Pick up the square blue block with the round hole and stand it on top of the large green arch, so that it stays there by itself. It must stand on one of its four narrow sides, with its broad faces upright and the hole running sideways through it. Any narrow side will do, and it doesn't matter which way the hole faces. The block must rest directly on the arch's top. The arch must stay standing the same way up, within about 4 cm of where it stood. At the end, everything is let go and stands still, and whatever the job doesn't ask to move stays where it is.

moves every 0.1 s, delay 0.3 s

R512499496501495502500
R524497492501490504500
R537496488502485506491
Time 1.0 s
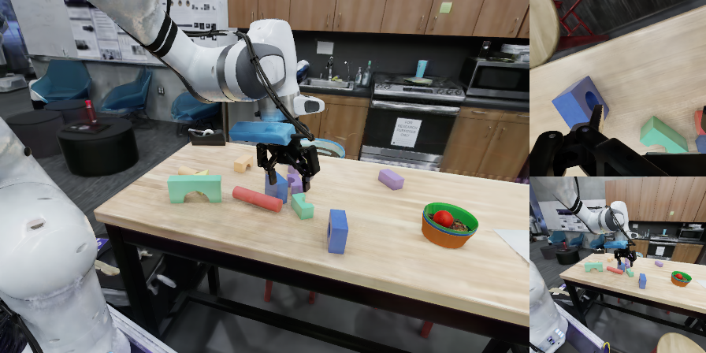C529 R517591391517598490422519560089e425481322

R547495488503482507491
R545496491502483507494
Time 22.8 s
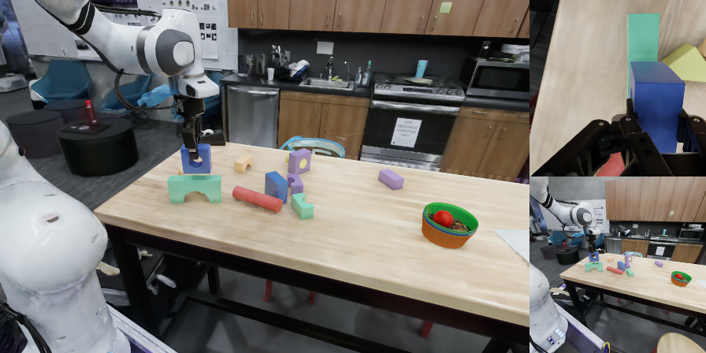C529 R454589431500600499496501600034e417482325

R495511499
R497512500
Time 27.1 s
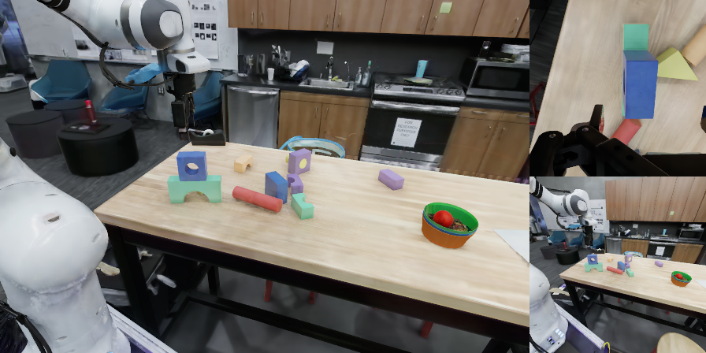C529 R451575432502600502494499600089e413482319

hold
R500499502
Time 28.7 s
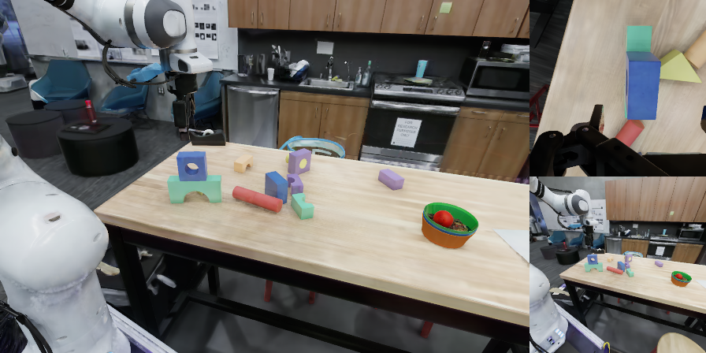C529 R451576431500600499493501600089e414482320

hold
hold
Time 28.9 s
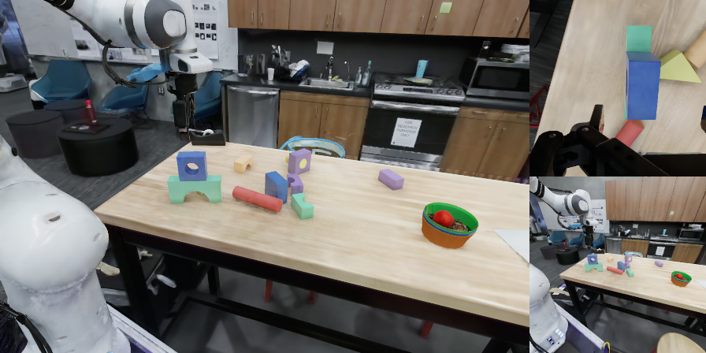C529 R451576431500600499493501600089e414482320

hold
hold
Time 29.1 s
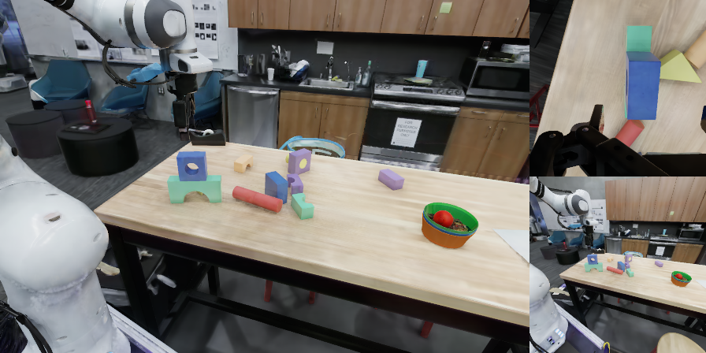C529 R451576431500600499493501600089e414482320

hold
hold
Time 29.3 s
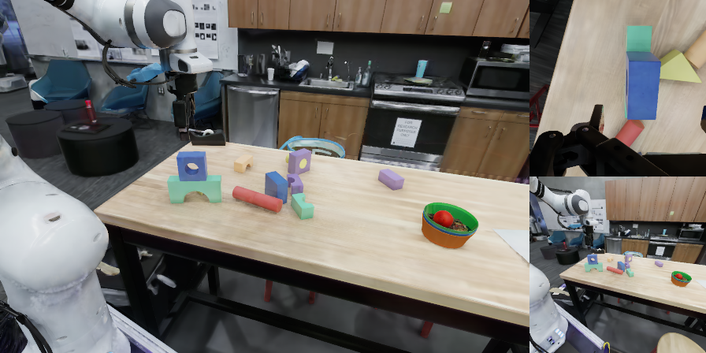C529 R451576431500600499493501600089e414482320

done
